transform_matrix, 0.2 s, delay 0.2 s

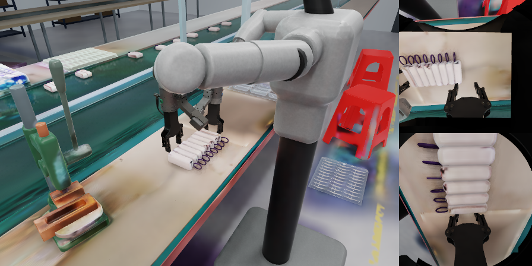R 337 22 21, 0 9 -100, 100 2 0, 49. L 337 280 107, 0 -1 -100, 0 100 -1, 51. Camera -182 887 640, 48 -71 -52, -83 -55 -2
right matrix: -0.016 1.000 0.001 0.337 0.996 0.016 0.088 0.022 0.088 0.002 -0.996 0.021; gripper: 0.049
left matrix: -1.000 -0.004 -0.002 0.337 -0.004 1.000 -0.005 0.280 0.002 -0.005 -1.000 0.107; gripper: 0.051

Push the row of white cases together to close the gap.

right matrix: -0.019 1.000 0.004 0.339 0.993 0.019 0.116 0.013 0.116 0.007 -0.993 0.043; gripper: 0.050
left matrix: -1.000 -0.003 -0.001 0.337 -0.003 1.000 -0.007 0.280 0.001 -0.007 -1.000 0.107; gripper: 0.052
